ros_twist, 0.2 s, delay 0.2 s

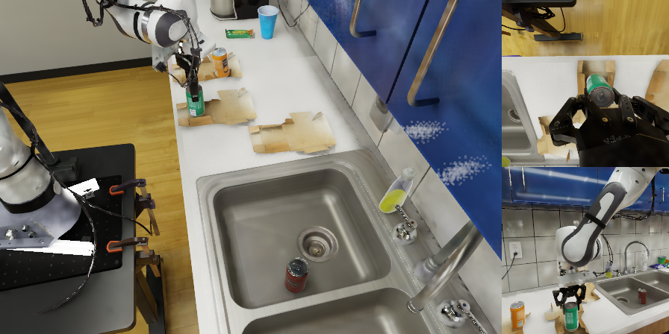R 425 344 96, 0 -1 -100, 0 100 -1, 58. Camera 407 -573 789, 14 62 -77, 97 -22 0

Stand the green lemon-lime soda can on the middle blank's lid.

twist: {linear: {x: -0.001, y: 0.000, z: 0.000}, angular: {x: -0.01, y: 0.00, z: 0.01}}
gripper: {position: 0.088}
